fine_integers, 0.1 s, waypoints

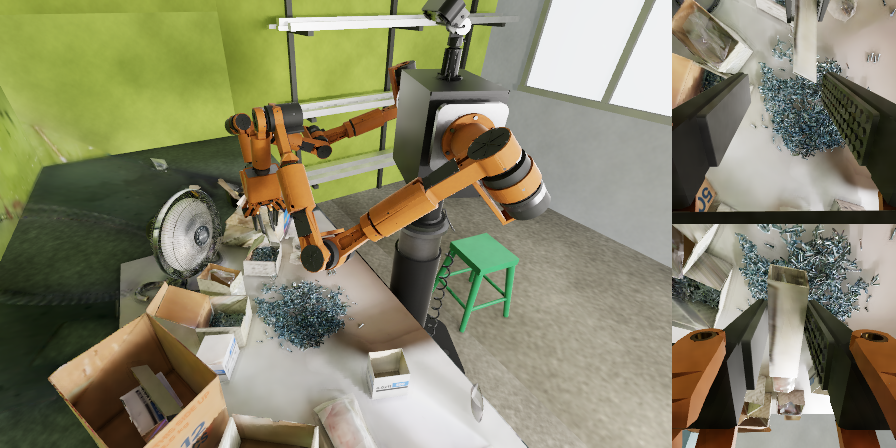R 496 7 270, -15 34 -93, -92 -39 1, 23. L 484 97 348, 10 -25 -96, -93 -37 0, 48. Base. Camera 337 870 868, -5 -82 -56, -100 7 0
49617,690,27030,-24174,16016,4758,2315,48390,9681,34847,24545,-16746,3405,4784,0,0,0

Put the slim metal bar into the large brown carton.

50307,1129,27250,-23844,16410,4621,1166,47986,8939,34917,24441,-16817,3395,5006,-14,37,6
